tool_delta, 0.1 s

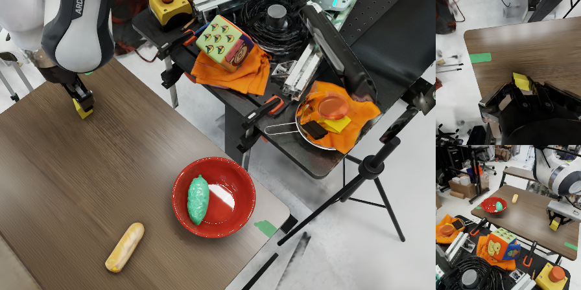R -312 692 452, 1 100 0, 65 -1 -76, 38. Camera 686, -2 90 44, 100 2 0

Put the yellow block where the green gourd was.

R496498501500500500462
